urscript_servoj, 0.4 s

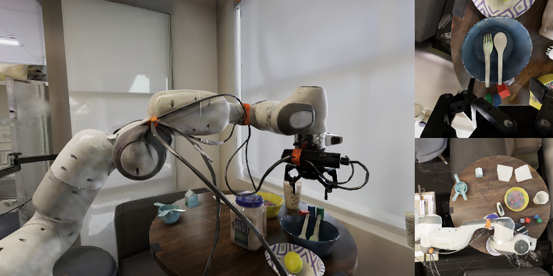R joints -22 33 15 -61 -2 101 -37, 737 -134 169, 16 10 -98, -48 88 1, 88. Camera 162 -565 409, 44 90 -7, 90 -44 -2
servoj([-0.3844, 0.5752, 0.2620, -1.0660, -0.0334, 1.7608, -0.6449])
rq_move(2)

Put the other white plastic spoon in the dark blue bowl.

servoj([-0.3416, 0.6872, 0.2373, -0.8894, -0.0795, 1.6969, -0.6114])
rq_move(1)
